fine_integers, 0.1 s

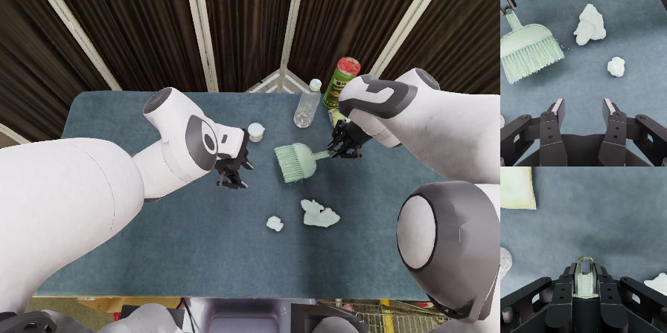R 545 -249 80, -9 34 -94, -95 -32 -2, 19. L 416 22 150, -10 -49 -86, -98 19 0, 46. Camera 160 -1 851, 37 1 -93, 7 -100 1
54511,-24950,8021,-23503,16787,4019,1945,41612,2244,15013,17111,-20820,4624,4567

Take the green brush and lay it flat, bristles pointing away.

47820,-17378,9949,-21640,19105,3879,1,41593,2235,15012,17126,-20814,4610,4600
